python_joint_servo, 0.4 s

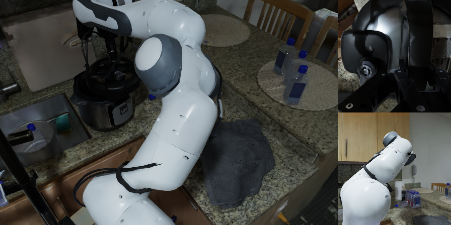R joints -2 45 78 -87 -44 98 111, 395 535 476, -1 1 -100, 54 84 1, 30. Camera -139 -229 1093, 53 47 -70, 66 -75 0
arm.servo_j([-0.032, 0.792, 1.363, -1.526, -0.768, 1.718, 1.945])
arm.gripper.move(0.030)

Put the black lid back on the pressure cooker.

arm.servo_j([0.181, 0.791, 1.264, -1.348, -0.756, 1.640, 2.139])
arm.gripper.move(0.000)
